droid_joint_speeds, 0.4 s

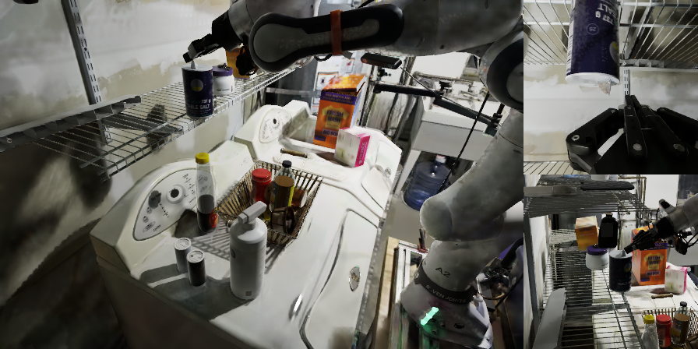R joints -57 -5 58 -106 11 164 -8, 740 32 484, 87 3 -50, -4 100 -1, 0. Camera 246 650 627, 34 -77 -54, -90 -43 5

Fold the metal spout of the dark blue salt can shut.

[-0.04, 0.02, 0.04, 0.04, -0.10, -0.06, 0.12, 1.00]
